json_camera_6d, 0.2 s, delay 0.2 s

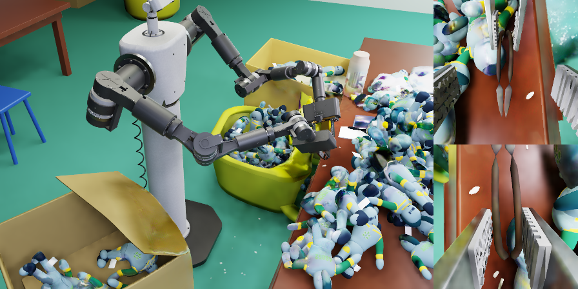R 428 39 1760, 56 47 68, 81 -14 -57, 20. L 435 -37 1801, 5 96 -26, -83 19 52, 66. Camera 1767, 0 -83 -56
{"right": {"position": [0.428, 0.039, 1.760], "rotation": [0.170, -0.872, 0.459, 0.812, -0.140, -0.567], "gripper": 0.020}, "left": {"position": [0.435, -0.037, 1.801], "rotation": [-0.551, -0.190, -0.812, -0.832, 0.188, 0.521], "gripper": 0.066}}

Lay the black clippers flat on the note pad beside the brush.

{"right": {"position": [0.428, 0.039, 1.760], "rotation": [0.170, -0.872, 0.460, 0.812, -0.140, -0.566], "gripper": 0.017}, "left": {"position": [0.445, 0.025, 1.794], "rotation": [-0.555, -0.192, -0.809, -0.831, 0.183, 0.526], "gripper": 0.066}}
